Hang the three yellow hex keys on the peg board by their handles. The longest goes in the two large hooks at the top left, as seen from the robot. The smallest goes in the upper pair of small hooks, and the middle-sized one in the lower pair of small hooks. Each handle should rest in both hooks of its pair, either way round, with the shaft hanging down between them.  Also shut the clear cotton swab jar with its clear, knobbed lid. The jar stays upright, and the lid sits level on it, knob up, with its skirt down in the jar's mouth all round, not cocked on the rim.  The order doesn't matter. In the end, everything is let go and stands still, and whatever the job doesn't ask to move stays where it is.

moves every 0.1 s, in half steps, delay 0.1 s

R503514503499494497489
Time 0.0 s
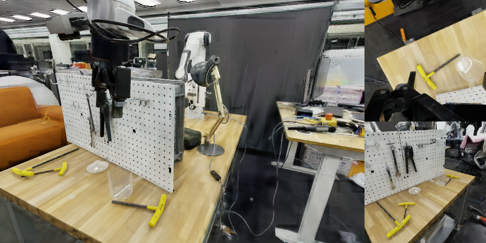C518 R456532348487599495433494574088e379432273

R506526508500488494489
R513552517500476489480
R519572524498466482489
R525600530498454476478
R530620536497444473488
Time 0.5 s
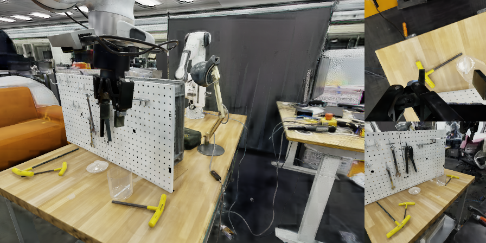C518 R457539351492600494426498567066e381432276

R530636540499436472478
R532642541499430472487
R532644541501424473478
R530642542502420475485
R528638542505416480489
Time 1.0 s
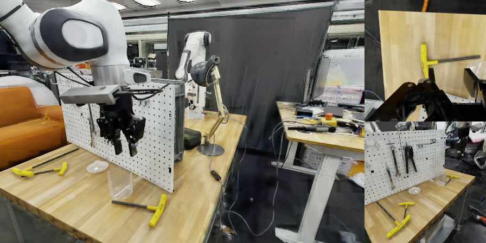C518 R462564358512599496406512533040e389433288

R526634541506414483494
R523624538507410487500
R524616534506408489500
R519600530504408495500
R517586531502408501500
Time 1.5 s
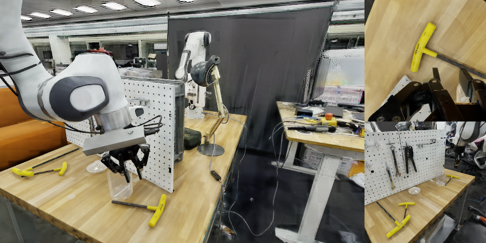C518 R465587364519598508404520479032e402440303

R514568532501408509500
R517552536501406515500
R520540534501408522500
R517536531499408527500
R515534531500416532500
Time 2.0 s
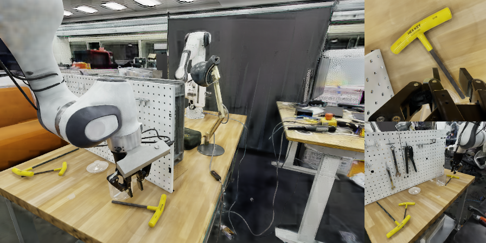C518 R464600367504599513431513428032e419448302

R510536531501420534500
R510536533501432532500
R510536533502442530500
R510528531504458525500
R510522527504468518500
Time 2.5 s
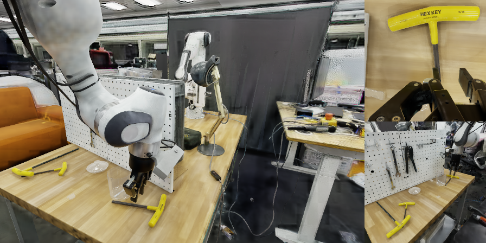C518 R464606369481598508468501405032e433456297

R510512518504480512500
R511504512502486507500
R510498508501492504500
R511496506501494503500
R509494503
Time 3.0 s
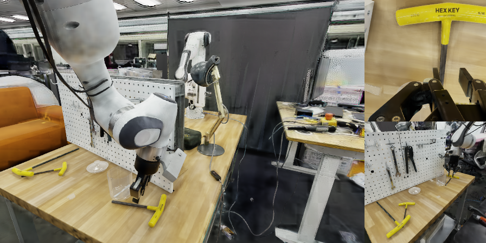C518 R464609371474596507477500403032e438462297

R509494503
R508496503
R506498502
hold
hold
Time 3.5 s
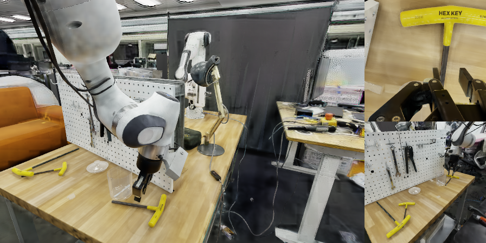C518 R465608371474596507479501402032e439462296

hold
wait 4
R503510499
R503522497498500499500
R505536498
R507550498
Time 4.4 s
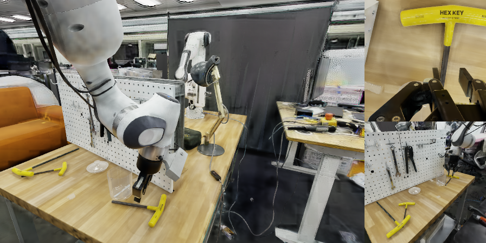C518 R465609372473596506479501402032e439463296

R509554499
R508554503
R508546507
R510538508500502494500
R510526508500502494500
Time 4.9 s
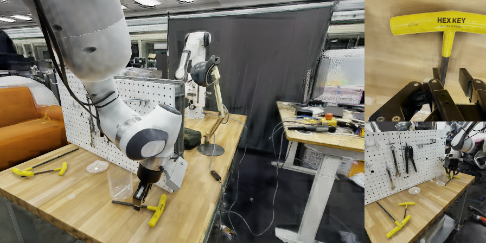C518 R465616370471596505480500402032e443468297

R510516508500502494500
R511510506500504494500
R511508506500504494500
R509508503500504494500
R509510503500504494500
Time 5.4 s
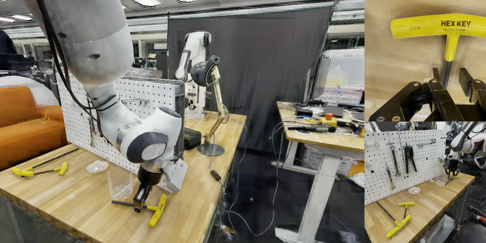C518 R465618371472596506481500402032e443470298

R506508502499504496468
R501506503499502497468
R500504500499502497471
R500502500498500499481
R501500498500500500490
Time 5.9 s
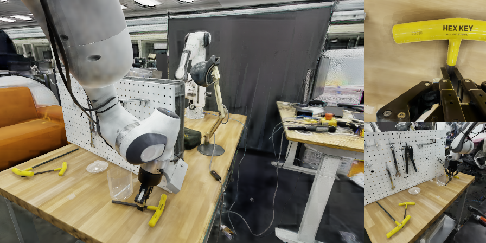C518 R466619371474596506479500402010e443470299

R501500498500500500491
R501500498500500500491
R500484494500500500491
R498470489
R495454479498502499491
R490438467497504501491
R474422446493510502491
R457412428490514505491
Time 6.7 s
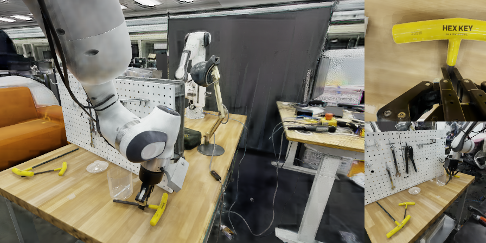C518 R467617370476597506478500402009e442467298

R434410416485514505491
R417412410483512505491
R394418414480506502491
R380424420479502499491
R357430431476496496491
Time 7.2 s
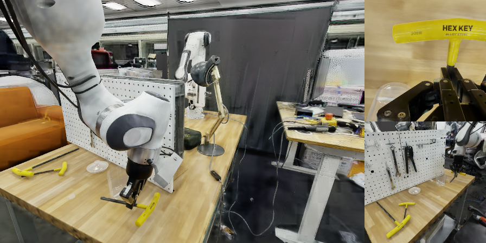C518 R459606359475597500472493404009e432455294

R343434439475490493491
R334440455475482487491
R332444467474478483491
R340450486479474480491
R349456500483470475491
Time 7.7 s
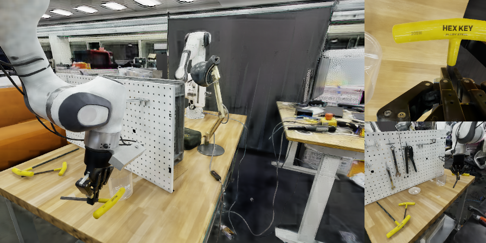C518 R432599356481597487480483403009e415444297

R359460527488466473491
R365462548493462470491
R373462572500460468491
R379462587505458468491
R390460603511458468491
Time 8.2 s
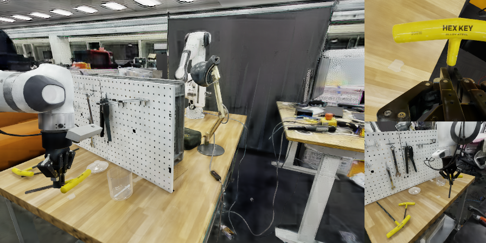C518 R403593366500598481500481402009e398439304

R397458619515458469491
R405454628518458468491
R406456635518458468491
R411458640520460467491
R416462644522462467491
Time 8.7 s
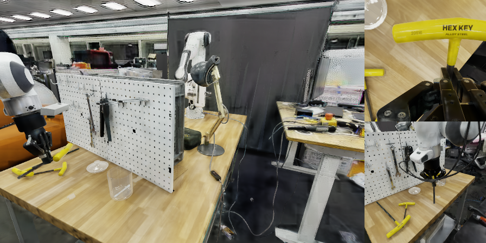C518 R382585389524597499527492404009e389439310

R421464648525464466491
R424466651525464464491
R429466655528464461491
R429466660531464460491
R432466663535466459491
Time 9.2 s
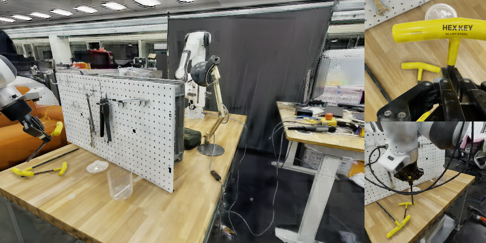C518 R365577416542587526551501414009e384445321

R436466664538466458491
R442466666540466457491
R446466667541468455491
R458470661543470456491
R469472656543472456491
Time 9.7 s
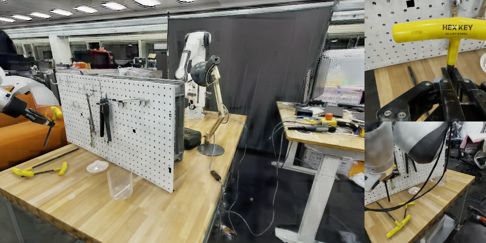C518 R352570445551563559573505432009e376455334

R486480637539478461491
R499482618534482463491
R504486591526488473491
R508484568520492479491
R506484544513498488491
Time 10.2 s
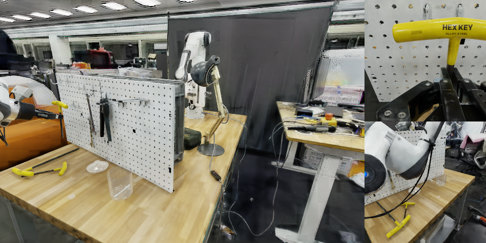C518 R349569466550536579584501446009e370466343

R505482527509502493491
R505482515508504496491
R507482511506504496491
R508484507506504496491
R510486508505504498491
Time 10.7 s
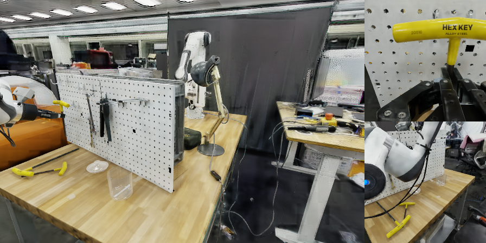C518 R348568470550532581585500448009e369468345

R509488505
R505494504
R504496501
R500500500
hold
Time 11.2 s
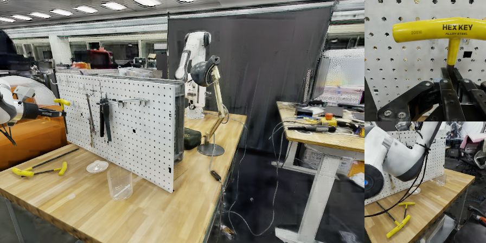C518 R350566471551530581584501446009e369469345

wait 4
R509498512
R520498522
R530498536500498500491
R535502544
R533506545
R527510543495496502491
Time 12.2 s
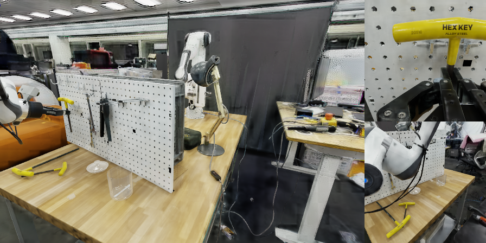C518 R353565475552528581584501446009e369470346

R519512536495496502491
R512514532493496502491
R505520521493494502491
R501526515494494500491
R500528511494494500491
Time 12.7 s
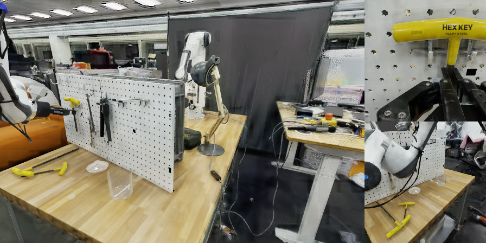C518 R357566480552528581584502446009e371473348

R500528506494496500491
R500520506496496501491
R498512506496496501491
R498506506
R498504506
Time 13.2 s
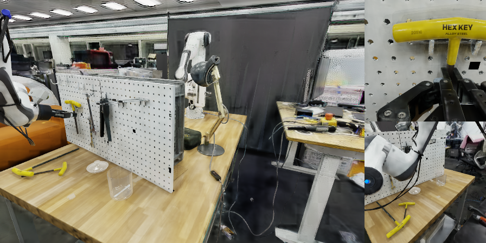C518 R357570480551528581584501446009e371475349

R498504506496496501523
R498504506496496501523
R499504504496498501522
R499506502496498501513
R501508498496498501505
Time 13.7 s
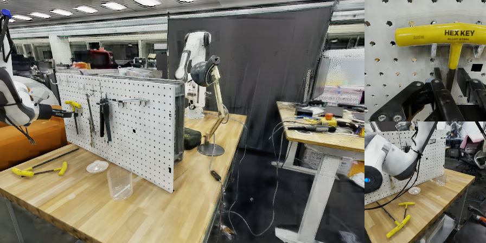C518 R357569481551529581585501447030e371475349

R501508496
R503506497
R503504497
R501502496
hold
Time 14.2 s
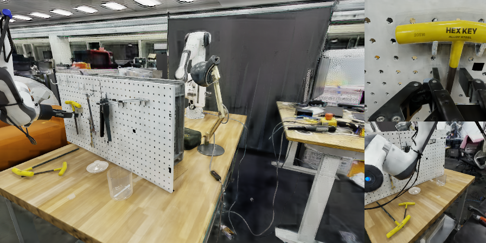C518 R357570481550530581585501448032e371475349

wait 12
R495500485
R485500471
R479498463502502501500
R480492461503504503500
R484486461509514510500
R488484462513520517500
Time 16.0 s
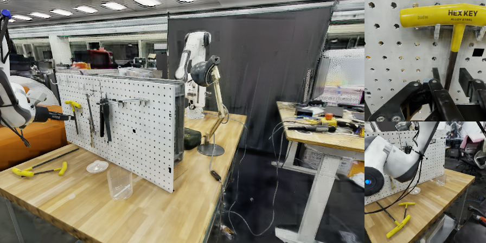C518 R354573477549533580585501447032e371475349

R488490456520530528500
R487496451523538538500
R486504442526550547500
R486508436530558555500
R487514434532564560500
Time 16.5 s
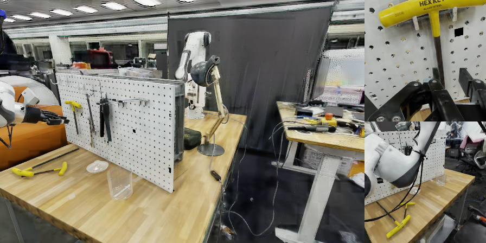C518 R351575469558539572569523431032e369474348

R488520437533566562500
R490526439533570562500
R493528442533572562500
R493530447534574561500
R494532451532574560500
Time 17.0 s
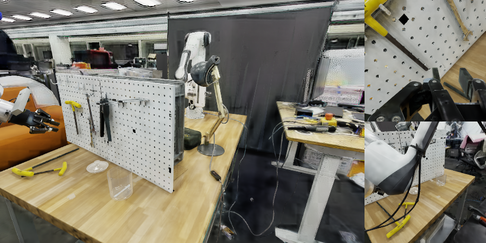C518 R347580456565555553521554419032e368473347

R492536455530576559500
R490538456530578559500
R487542457528580559500
R484546461528580559500
R481550464526580558500
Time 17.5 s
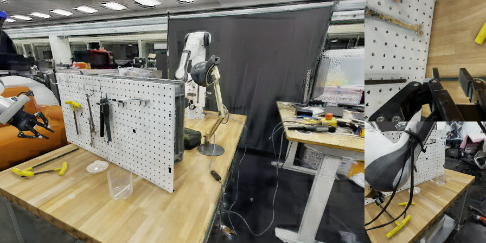C518 R345586445561572533461563433032e371473347

R480552466526580558500
R479552463525582555500
R480554461523582555500
R478554459519584553500
R478554459518584553500
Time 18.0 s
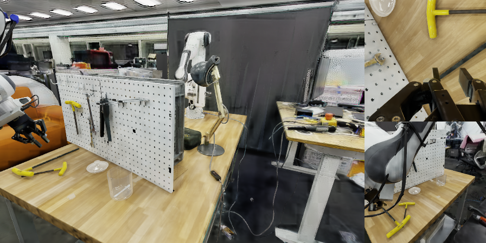C518 R340595438543588517416547473032e378473348

R482554462517580548500
R485552465516576546500
R490550469512566538500
R492546474510558533500
R495536479506546525500
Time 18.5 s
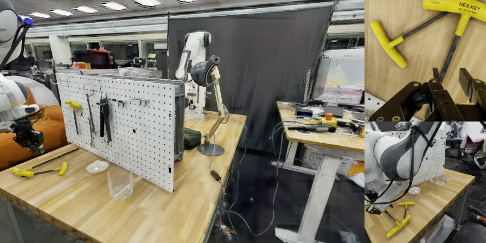C518 R337603432521597511404519519032e385473348

R497530484504534518500
R500520489503522510500
R501514492501514504500
R503510492500508500500
R504510495500506500500
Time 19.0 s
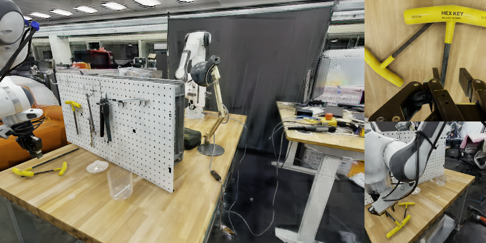C518 R336606431512599510406508534032e388474348

R504510495
R504510495
R506510496
R505508498
R504506499
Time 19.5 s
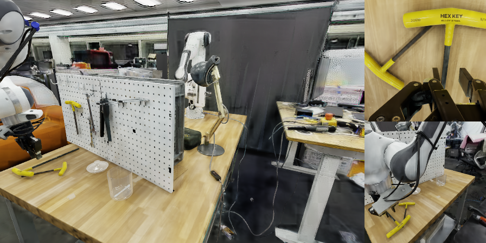C518 R336607430512599510407508536032e388474348

hold
hold
hold
hold
R501498504
